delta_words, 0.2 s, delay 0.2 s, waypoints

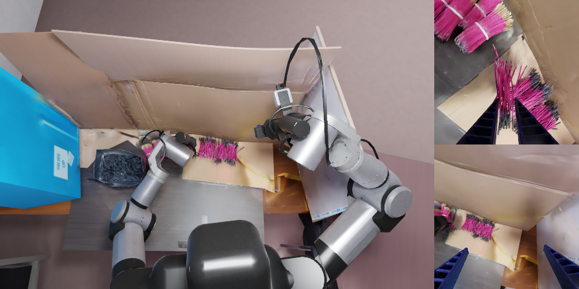R 177 795 338, -12 82 55, 97 -2 24, 103. L -130 1174 366, 5 94 33, 59 -29 75, 24. Camera 1261, -1 95 32, 100 1 0

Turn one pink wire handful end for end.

L right 2 up 2 away 4 tipnear 1 ccw 47 tipright 17 close 5
